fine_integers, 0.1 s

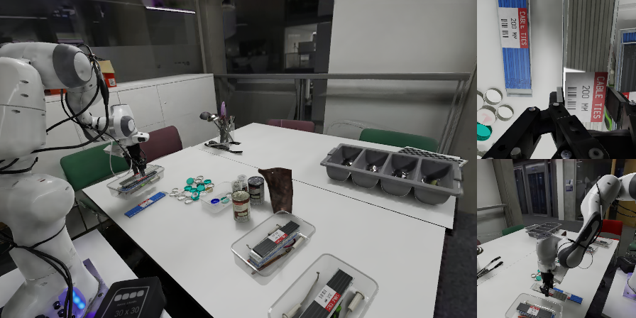R 421 407 115, 1 -1 -100, -19 98 -1, 48. Camera 27 -674 627, 65 64 -41, 68 -73 -7
42127,40718,11537,-3000,31177,-169,4820

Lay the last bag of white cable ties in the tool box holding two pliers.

43346,46471,9966,-3678,31277,-34,848
